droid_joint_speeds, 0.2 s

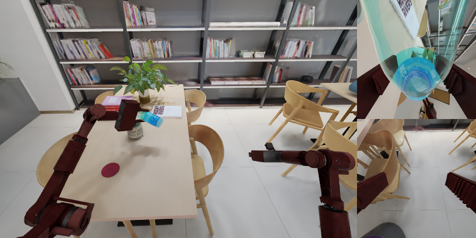R joints 124 -75 -82 -105 17 89 -3, 613 -396 105, 71 1 -71, 0 -100 -1, 92. L joints 25 94 -82 -55 -42 59 -48, 843 194 183, 65 -63 -42, 24 -36 90, 57. Base. Camera 96 1 672, 82 0 -57, 0 -100 0

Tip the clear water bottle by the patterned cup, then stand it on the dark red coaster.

[0.00, 0.00, 0.00, 0.00, 0.00, 0.00, 0.00, 0.00, 0.16, -0.10, 0.12, -0.32, -0.01, 0.04, 0.53, 0.82, 0.000, 0.000, 0.00]
